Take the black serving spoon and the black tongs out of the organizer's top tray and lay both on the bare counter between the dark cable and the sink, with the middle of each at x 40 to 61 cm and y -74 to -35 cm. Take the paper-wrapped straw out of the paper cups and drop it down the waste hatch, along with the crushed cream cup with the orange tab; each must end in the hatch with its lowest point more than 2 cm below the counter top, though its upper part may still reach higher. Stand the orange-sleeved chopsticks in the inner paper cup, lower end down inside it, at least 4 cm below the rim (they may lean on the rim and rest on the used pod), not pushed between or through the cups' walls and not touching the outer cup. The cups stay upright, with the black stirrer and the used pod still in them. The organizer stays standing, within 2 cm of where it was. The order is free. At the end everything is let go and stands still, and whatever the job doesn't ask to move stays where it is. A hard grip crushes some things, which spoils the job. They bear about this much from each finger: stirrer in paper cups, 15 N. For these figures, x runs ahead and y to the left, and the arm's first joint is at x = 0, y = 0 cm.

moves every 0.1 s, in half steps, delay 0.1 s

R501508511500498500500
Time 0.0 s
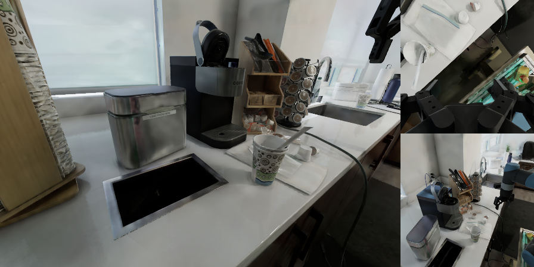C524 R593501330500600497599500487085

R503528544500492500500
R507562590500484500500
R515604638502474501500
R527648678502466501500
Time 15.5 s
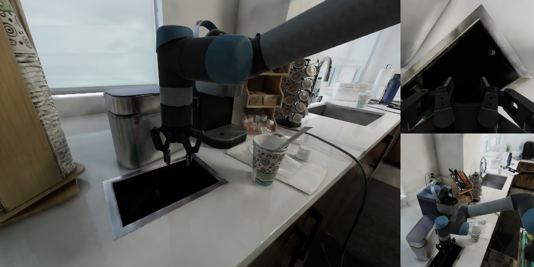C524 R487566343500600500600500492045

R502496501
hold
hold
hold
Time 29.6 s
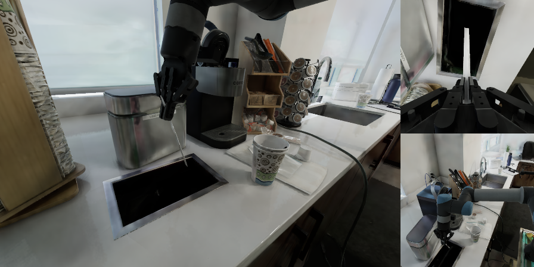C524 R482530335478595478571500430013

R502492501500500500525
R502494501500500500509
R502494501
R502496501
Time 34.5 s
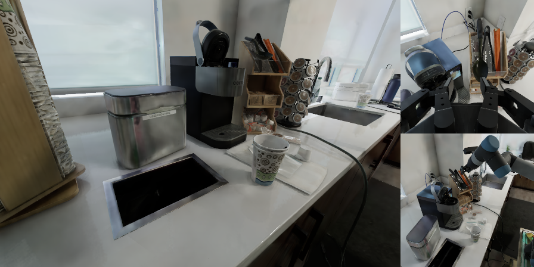C524 R551447394493569572600500510045

R494520726
R509538758
R526556772
R524550719
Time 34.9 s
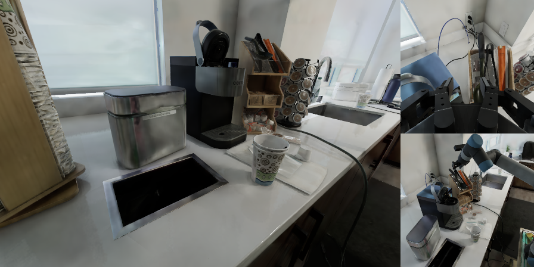C524 R550449423493570571600500510045

R540564729
R548574718500502500500
R554578702
R548568664
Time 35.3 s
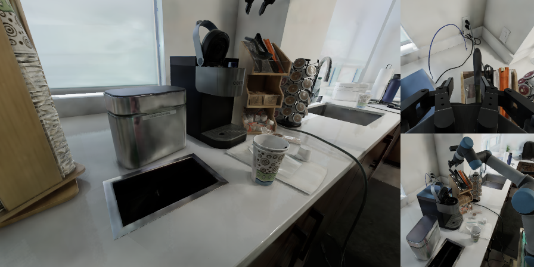C524 R554455451493570571600500509045

R535552613
R522534569
R511522537
R507514521
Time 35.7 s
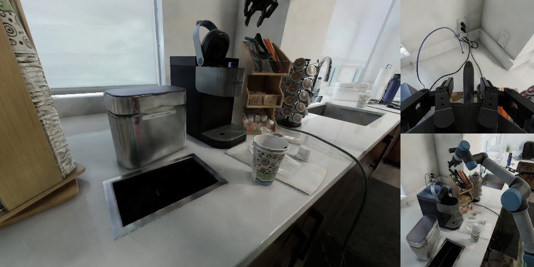C524 R558461466494570572600500509045

R504510511
R502508507
R501508506
R500506503
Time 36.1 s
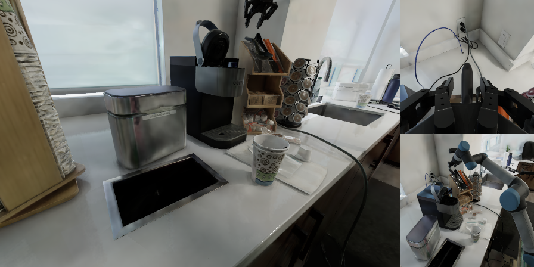C524 R559462468494570571600500509045

hold
hold
hold
hold
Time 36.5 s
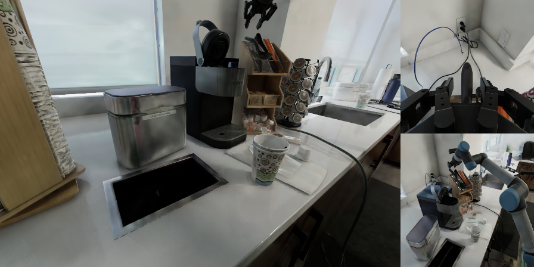C524 R559463468494570571600500509045

R499506507501500498492
R497514516503500500492
R497522523503500500492
R497526526
R497526529
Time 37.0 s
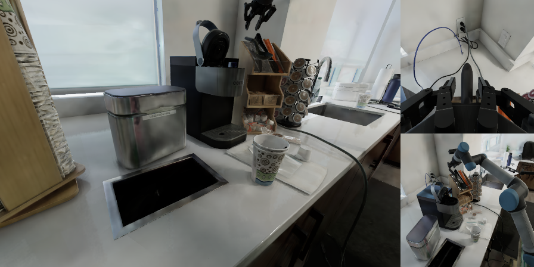C524 R559464469494570572600500509038

R499526527
R498522524
R498518522
R499516520
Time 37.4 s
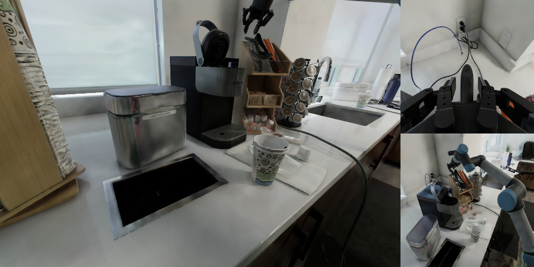C524 R559467472494569572600500509037

R498514519
R499512517
R499512517
R499510514
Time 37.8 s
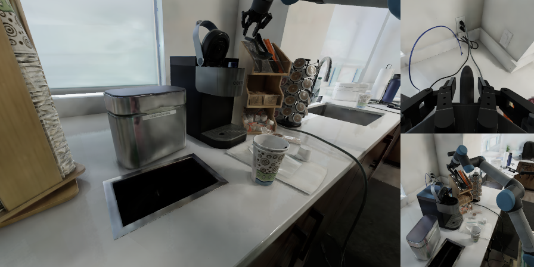C524 R558469475494569572600500509037

R500508513
R498508512503500500500
R498506512
R500506510
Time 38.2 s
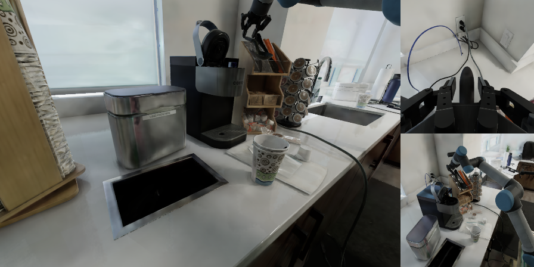C524 R558471476494569572600500509037

R500506510
R501506508
R501506508
R499504507
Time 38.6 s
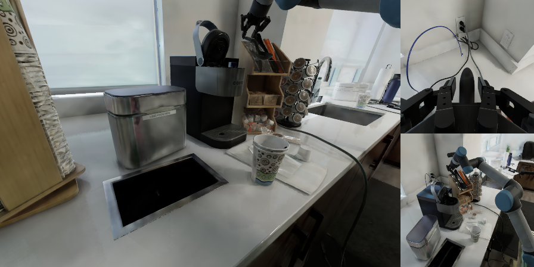C524 R558472477494569572600500509037

R499504507
R499504507
R499504507
R499504507
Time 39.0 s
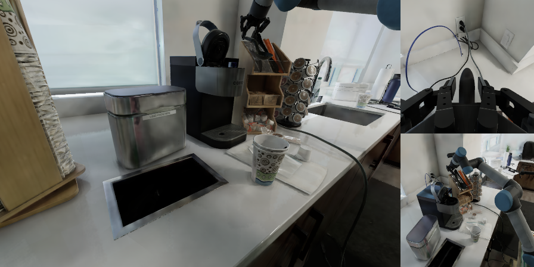C524 R558473478494569572600500509037

R501502508
R501502508
R501502508
R501502506
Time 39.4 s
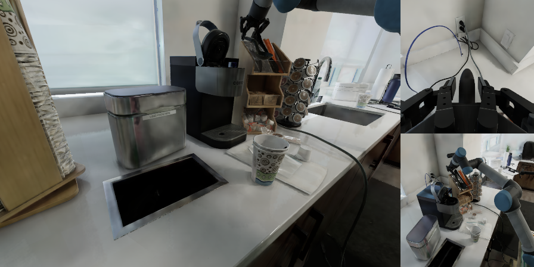C524 R558473479494569572600500509037

hold
hold
hold
hold
R499498502502500501463
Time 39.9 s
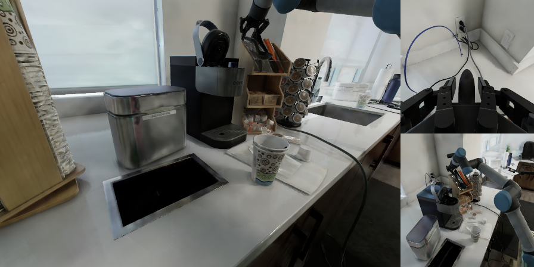C524 R558473479494569572600500509037

R499500502502500501463
R500500500500500500463
hold
R501500498500500500476
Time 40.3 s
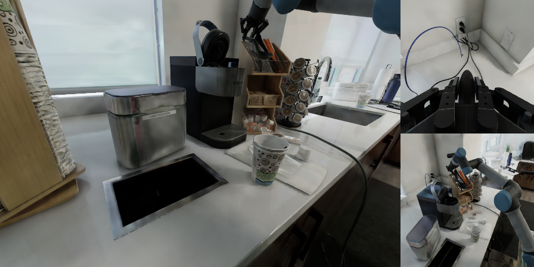C524 R558473480494568573600500509024

R501500498500500500475
R501500498500500500475
R501498498
R501486493
R501474486
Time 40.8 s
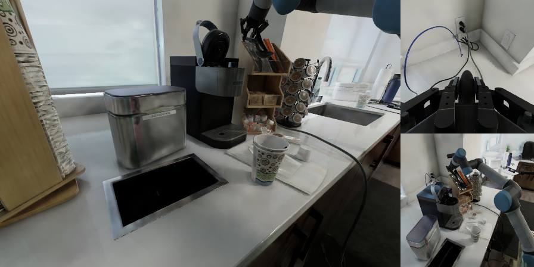C524 R558474480494568573600500509024

R502464481
R502454478
R502448476
R500452477
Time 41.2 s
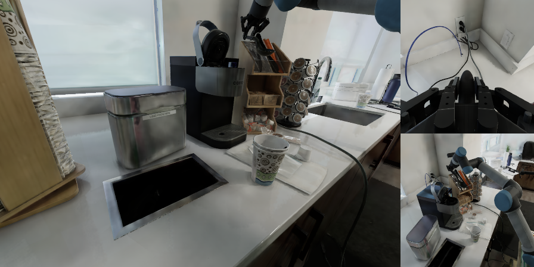C524 R558472478494569572600500509024

R500452474
R500452472
R499450469
R499448466
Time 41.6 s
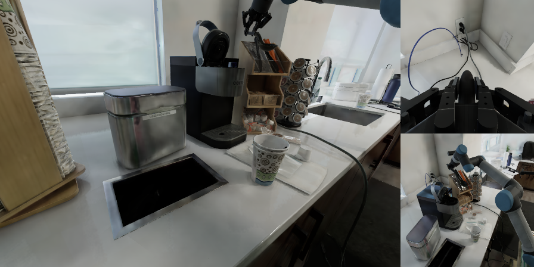C524 R559467476494569572600500509024

R499448463
R499454466
R497464475
R497474482
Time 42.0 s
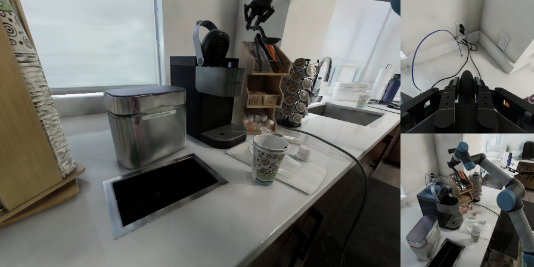C524 R559463473494569572600500509024

R497482488
R496486492
R496488492
R495488493
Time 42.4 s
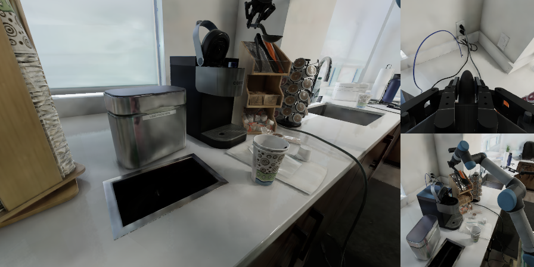C524 R559461471494569572600500509024

R497490495
R498492496
R498494499
R498496499
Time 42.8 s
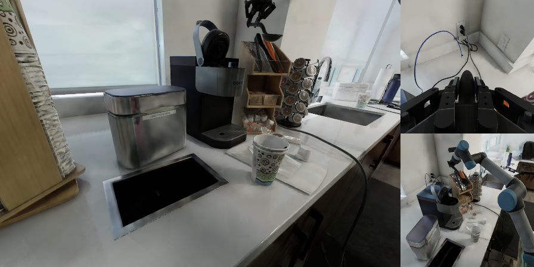C524 R559460470494568573600500509024

hold
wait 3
R508498499
R529494493500502500490
R561484482499504502490
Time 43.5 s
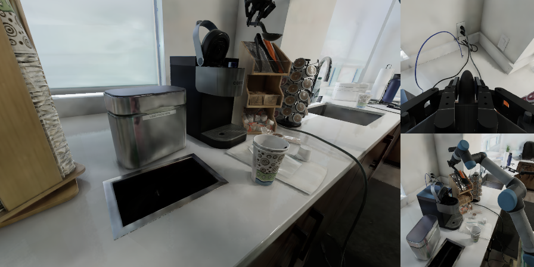C524 R559460470494568573600500509024

R599478466499508502490
R634472448499512502490
R664472426499514502490
R687476401499518502490
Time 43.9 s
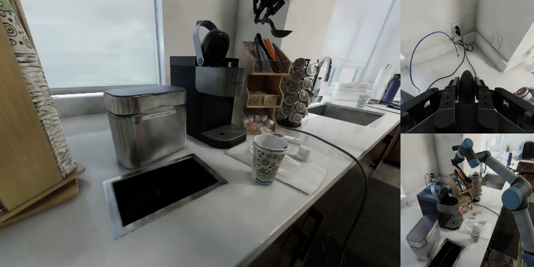C524 R566457467495568573600500507024

R700484378500518503490
R703496358500520503490
R699510341500520503490
R686526329500520503490
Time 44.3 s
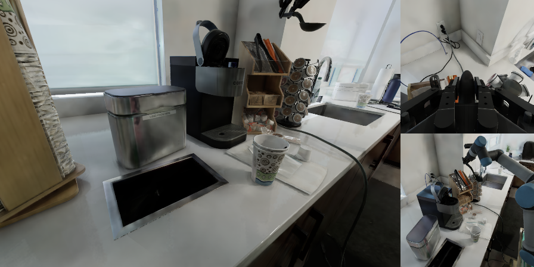C524 R592454453500568573600501499024

R667540326500520503490
R647550333500518503490
R621556349499516502490
R595554371499514502490
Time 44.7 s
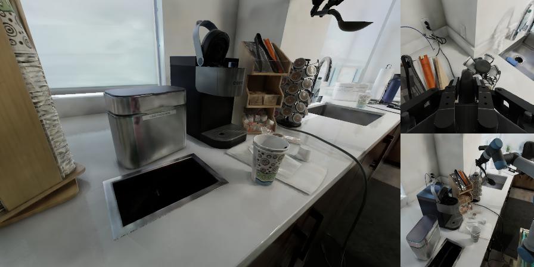C524 R612457433505568573600502490024

R568544406499510502490
R544532438499506502490
R526522464
R514514483
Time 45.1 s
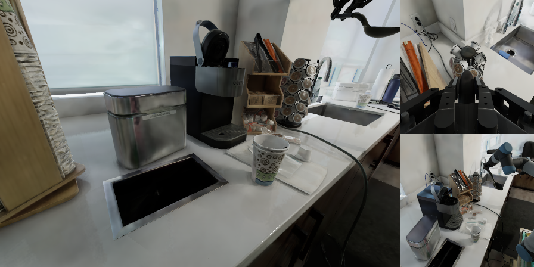C524 R621461420508568572599503486024

R508510493
R504508498
R503506500
R503506500
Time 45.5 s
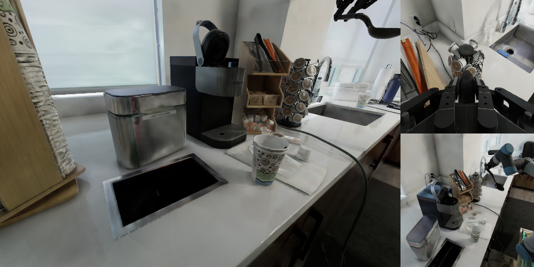C524 R622462418508568572599503485024

R502504501
hold
hold
hold
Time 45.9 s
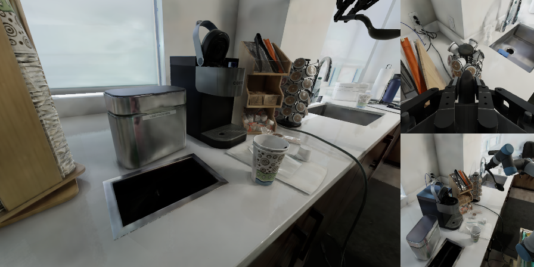C524 R623463418508569572599503485024

hold
R510514513497502500490
R537552543493508502490
R579612587485518503490
R632684629476528504490
R619664613479524504490
R660722630472532506490
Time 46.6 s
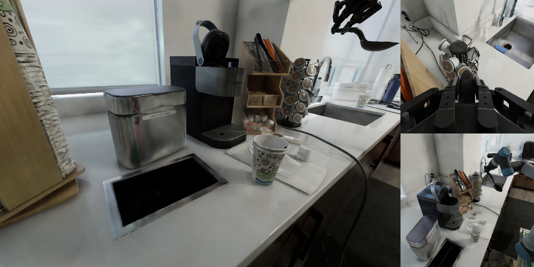C524 R628471425511572569598504481024

R623672596479524504490
R666734607474532507490
R630682578481524505490
R673746582474532507490
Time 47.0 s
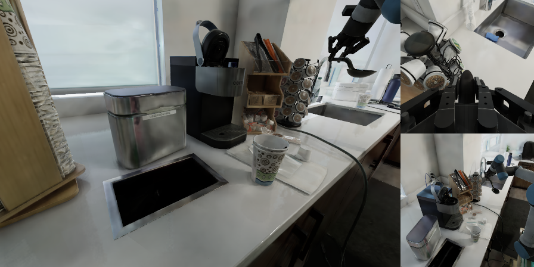C524 R647498440517579558595503468024

R635694559479526507490
R670752554474532507490
R629696537481524505490
R654740528475530506490
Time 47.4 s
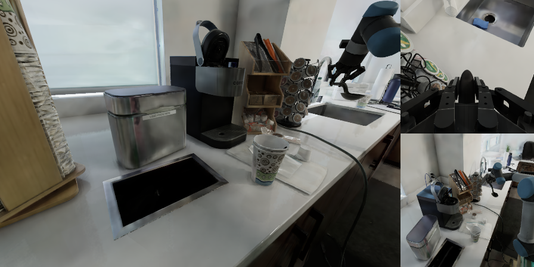C524 R665524448521585548590502457024

R617684517481522505490
R632712508479526507490
R628710497479524507490
R610684493482522506490
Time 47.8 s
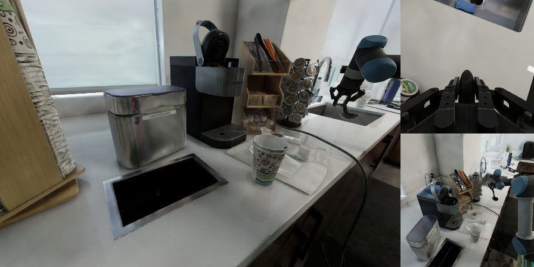C524 R681549451524589538585500448024

R580636493486516504490
R551586494492510504490
R528548497496506502490
R514524498
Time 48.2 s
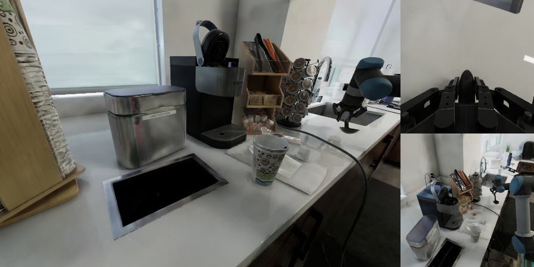C524 R692566450524592531581498442024

R507512501
R503508500
R502506501
hold
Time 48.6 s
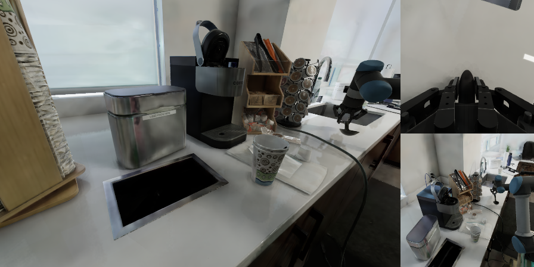C524 R693569450524592530581498441024

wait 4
R498502499
R498506499
R498508499
R498512499
